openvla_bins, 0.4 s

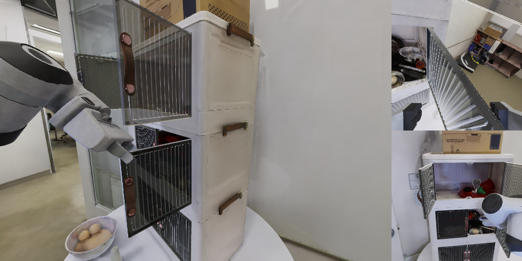R -146 57 358, 73 68 8, 17 -7 -98, 77. Camera 629, 1 -98 -20

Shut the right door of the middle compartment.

106 122 160 139 105 127 255
